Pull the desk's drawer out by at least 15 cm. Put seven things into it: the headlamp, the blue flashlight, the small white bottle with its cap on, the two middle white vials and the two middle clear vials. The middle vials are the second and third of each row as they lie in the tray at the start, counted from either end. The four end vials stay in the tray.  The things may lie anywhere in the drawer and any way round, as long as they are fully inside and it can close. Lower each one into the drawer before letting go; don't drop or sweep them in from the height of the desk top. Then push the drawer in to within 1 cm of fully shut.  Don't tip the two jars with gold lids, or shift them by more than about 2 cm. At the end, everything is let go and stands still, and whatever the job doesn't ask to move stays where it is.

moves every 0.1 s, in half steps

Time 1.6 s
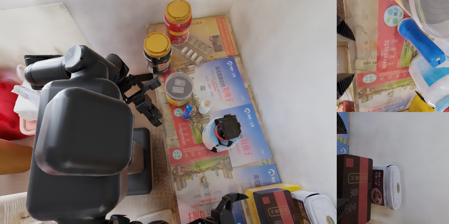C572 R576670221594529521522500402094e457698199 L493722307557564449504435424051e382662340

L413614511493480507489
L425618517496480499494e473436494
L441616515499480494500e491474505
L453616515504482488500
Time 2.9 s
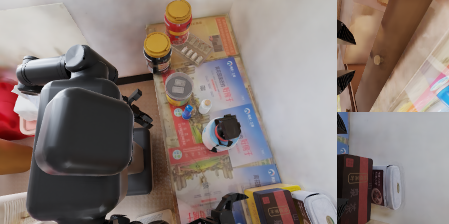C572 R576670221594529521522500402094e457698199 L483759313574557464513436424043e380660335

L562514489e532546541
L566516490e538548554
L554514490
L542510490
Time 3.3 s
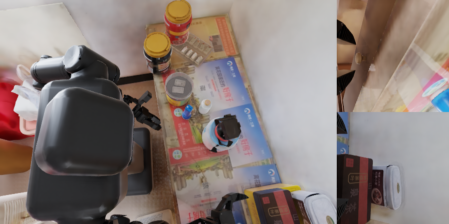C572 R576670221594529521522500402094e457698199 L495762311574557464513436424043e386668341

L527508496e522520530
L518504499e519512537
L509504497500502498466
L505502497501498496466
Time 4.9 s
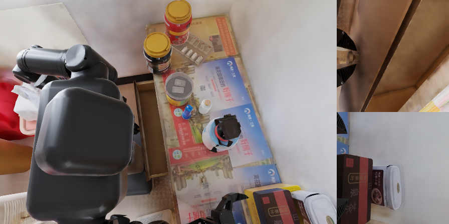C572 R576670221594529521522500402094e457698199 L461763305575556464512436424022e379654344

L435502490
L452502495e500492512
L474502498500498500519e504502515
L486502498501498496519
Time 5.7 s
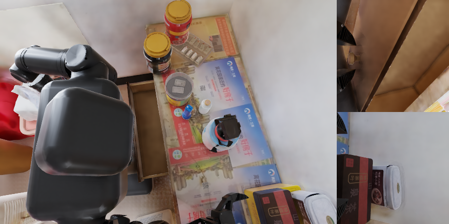C572 R576670221594529521522500402094e457698199 L453763303575555465512435425040e378652344

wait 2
L476482511
L454464523
L454434548496496512500
Re499496478 L472410567493494521500
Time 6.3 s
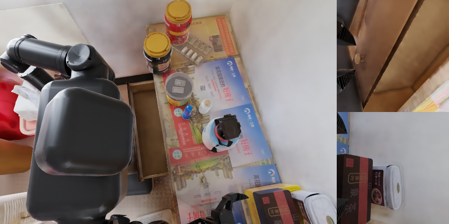C572 R576670222593528521522500403094e457698199 L446754311573559465517435426040e378641351

Re498494471 L505396576490494523500
R501502492 L527396575490494525500
L556400571493496521500
L571406565495498519500
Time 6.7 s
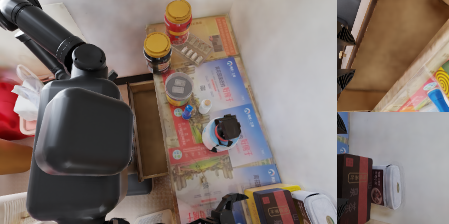C572 R576670221594528521522500402094e457697196 L454734327564569466533435431040e387616372

Re499492469 L584410559498498516500
Re498490461 L587414556502500514500
R503502507500490500500 L589414552504500513500
R501500531502478498500 L590414550506500511500
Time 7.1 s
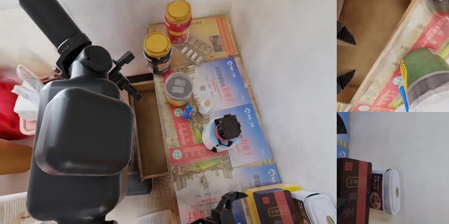C572 R576670224592528527528500404094e457696190 L472717340557576468542440433040e402596381

R502502543500468498500 L590416550511500510496
R500504557502458500500e510466419 L588418548513502508500
R497504560502454500500e516460418 L592422546515502508494e512452472
R497502558502452498500 L596424549517502509500e506476485
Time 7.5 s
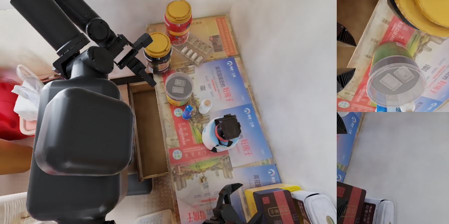C572 R575670236579526555558500418094e460690177 L489702350550583475550449430036e409583377

R495502558504452501500 L611432553517500507495
R496502554504454501500 L618446560519500509500
R492496551504454499500 L620470565516498515495
R491498549504454501500 L618488574516494517500e587564582
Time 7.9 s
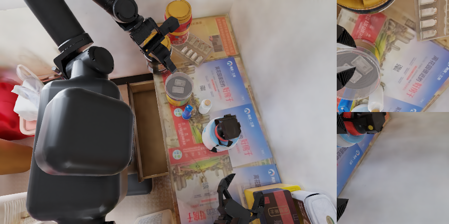C572 R572671249553525581584500446094e467683169 L511694364541590487557464426031e421587386

R491496545504454501500 L606510587513490520500e591580579
R491494543506454499500 L597522596511488522500
R492494539506456501500 L581540605512484526500
R492494537506456501500 L571550606510482526500
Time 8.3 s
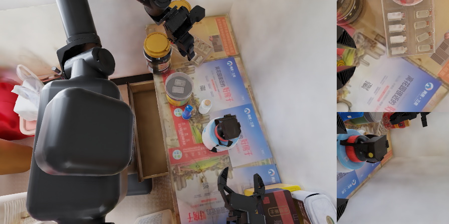C572 R567672259518524595598500481094e480679168 L529700384524597500569483430029e439605399

R495490534506462499500 L558560598509482524500
R497490534508468501500 L549564592509482522500e568640516
R498490538508474501500 L534558568506486517500
R502492543508482501500 L532548545502490510500
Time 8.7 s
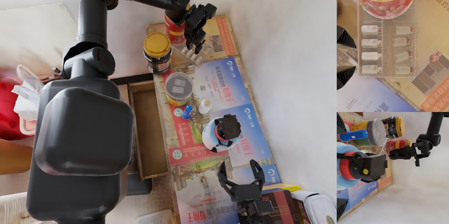C572 R563674268493524597600500508094e490677173 L538712401508599507577498437029e452628402

R507488523508494501500 L516524527503494507500
R512484504508502501500 L507506505
R515482494506506501500 L504496503
R513482494506506501500
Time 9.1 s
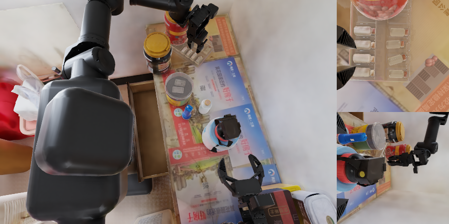C572 R563674270489524596599500511094e493677176 L539714403506599509579500438029e455633402

R513482494508506501500
R513482496508506501500
R509490495
R505494495
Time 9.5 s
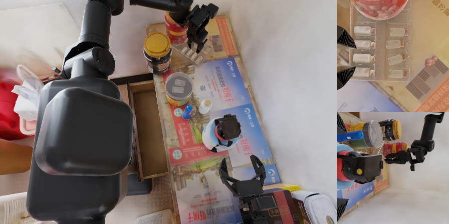C572 R564673270491521597600500509094e493676175 L539714403506599508579500438029e455633402

R503496496
hold
hold
hold
L502528498
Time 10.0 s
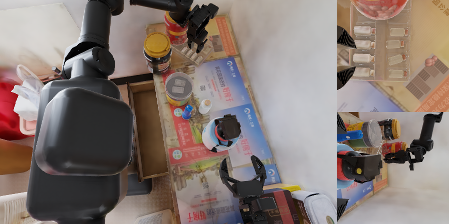C572 R564672270491521597600500509094e493676175 L540715403507599509579500438029e455634402

L503554496500502500500
L498570498
L498570502
L497556504
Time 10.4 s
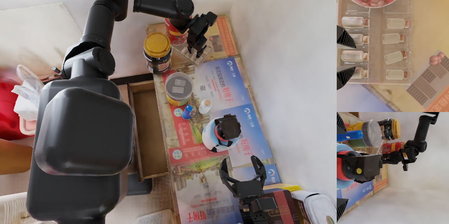C572 R564672270491521597600500509094e493676175 L541727403507599508578500437029e458640401

L498542502
R497508530 L497524504
R495514562 L496514499
R487516583 L498508502502500498481
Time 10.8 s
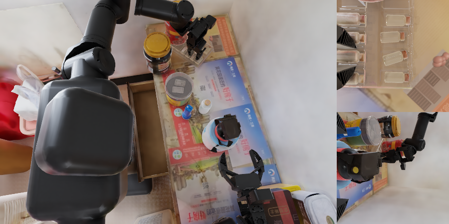C572 R564675277492521598600500508094e494678178 L541731403507599509578500438027e459642400

R489514585 L498506502505500497481
R489512575 L494504501500500500486
R490510563 L494504501497502504491
R494506540500498500460 L497496504497500504491
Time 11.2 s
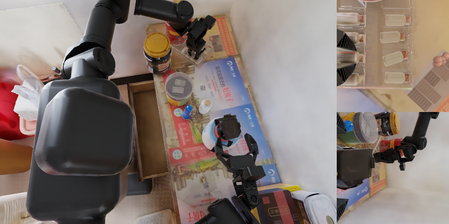C572 R562677291492520598600500509093e496680186 L540731403507599508578500437020e458642400

R497502522500498500460 L502490502500500502491
R501502508498500500460 L502492502
R499500506500500500468 L502496500
R497500504500500500483
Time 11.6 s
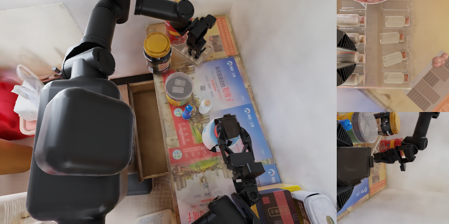C572 R563677292492521597600500508062e496681187 L541730404506599509578500437020e459642400

R497500504500500500483
R497498504500498500483
R497498504
hold
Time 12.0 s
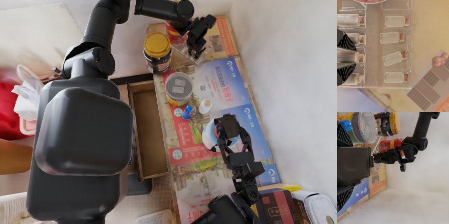C572 R562677293491521597600500509062e497680187 L541730404506599509578500437020e459642400

hold
hold
R500470500 L502472502
R500442500 L505446505
R471436506497490477490 L502422510503502496490
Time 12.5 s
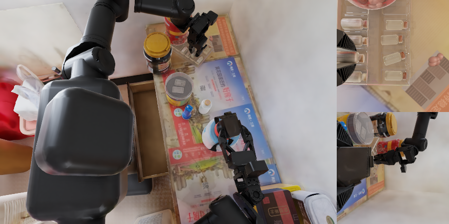C572 R561671293490522597599498510062e498679187 L541723404506599508578500437020e457638401

R444454512492480456490 L495414509505502495490
R417488516490472448490 L468398509509504493490
R408508519488468444490 L446386506511506494490
R405528516488466444490 L424388507513506494490
